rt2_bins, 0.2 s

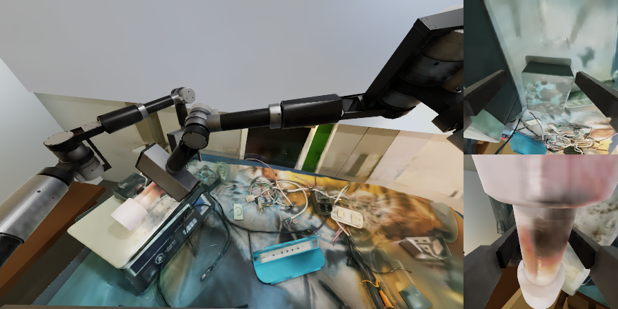R 444 242 174, 17 58 -79, -32 -73 -60, 47. L 666 182 81, -24 -9 -97, 79 -59 -14, 74. Base. Head 0 42. Camera 142 -1 582, 76 1 -65, 1 -100 0

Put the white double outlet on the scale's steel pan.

0 87 149 117 130 131 137 245 128 128 128 128 128 128 24 128 128 128 128 128
